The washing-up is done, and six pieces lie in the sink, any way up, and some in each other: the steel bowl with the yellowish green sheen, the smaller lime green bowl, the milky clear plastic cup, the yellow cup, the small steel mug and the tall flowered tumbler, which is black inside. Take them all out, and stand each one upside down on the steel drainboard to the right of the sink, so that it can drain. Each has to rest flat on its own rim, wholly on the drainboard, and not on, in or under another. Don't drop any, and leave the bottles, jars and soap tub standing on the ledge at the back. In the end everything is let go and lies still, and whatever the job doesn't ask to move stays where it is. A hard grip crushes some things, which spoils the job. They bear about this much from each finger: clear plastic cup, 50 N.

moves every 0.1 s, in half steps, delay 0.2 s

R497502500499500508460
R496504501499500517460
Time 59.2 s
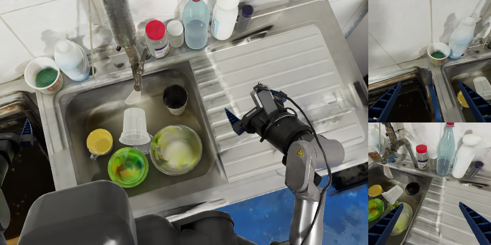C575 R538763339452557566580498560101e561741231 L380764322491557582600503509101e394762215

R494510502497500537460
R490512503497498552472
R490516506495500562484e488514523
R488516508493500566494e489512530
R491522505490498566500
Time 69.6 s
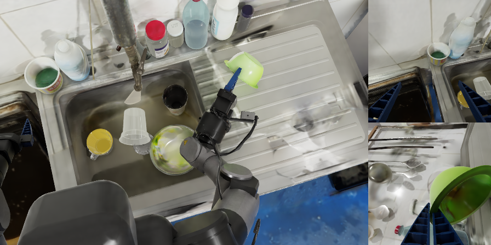C575 R542789373544480587514598515004e528751274 L380764322491557582600503509101e394762215

R503504497
R503502497
hold
hold
hold
R496502495495500504514
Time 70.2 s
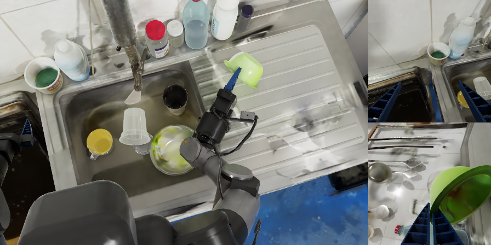C575 R542789373544480588514598515004e529751273 L380764322491557582600503509101e394762215

R491502489491500508509
R486504483488500513523
R483504483486500517517
R482508481481500521530
R482512481477500525522
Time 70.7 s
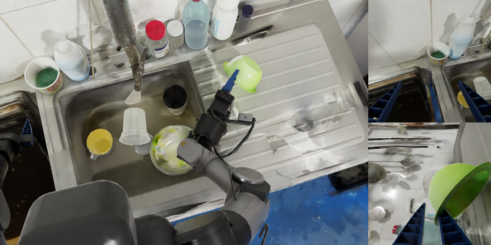C575 R540790371546490588508599507024e536750271 L380764322491557582600503509101e394762215

R484518485476500528531
R487520490475500529522
R492524494475498529532
R496522498476498528522e528488487
R501528502477500525521e519492489
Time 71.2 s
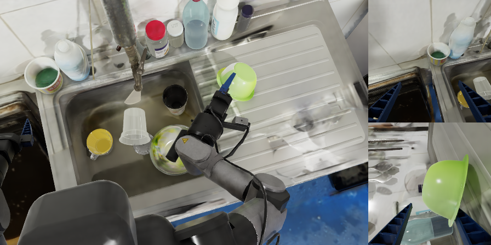C575 R536795367546519587487598486068e546747267 L380764322491557582600503509101e394762215

R503532503478502527511
R503530503483500520506
R501526504486500514500
R492520494492500506500
R484506487
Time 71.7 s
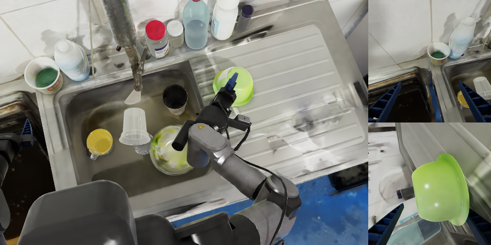C575 R535804367537546580465587466099e551744266 L380764322491557582600503509101e394762215

R485502489
R493502495
hold
hold
hold
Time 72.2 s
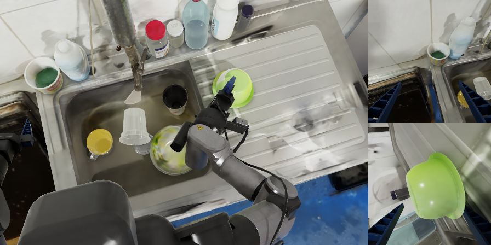C575 R533807364536550579463585463099e551745265 L380764322491557582600503509101e394762215

hold
R495498497
R489498491
R476498478
R468498469
R462488464
R463474466
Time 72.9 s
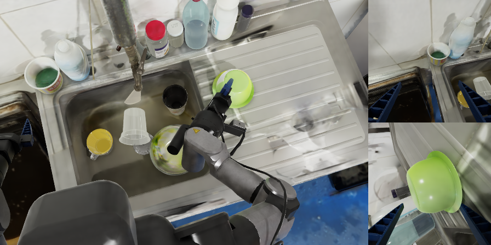C575 R531806362537550579463585463099e550745264 L380764322491557582600503509101e394762215

R464466470495492497500
R465464472489484491500
R463480469483472480460e519488494
R459500464478462471460e519486497
R457518458473456468460
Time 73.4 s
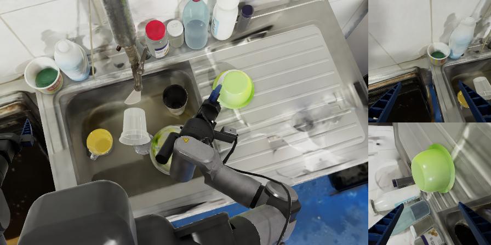C575 R522800354534552578468585458099e551746263 L380764322491557582600503509101e394762215

R455524459472452466473
R452522462473450465486
R451522463472450464495
R451522463472450464500
R449520465473452465500e488496526
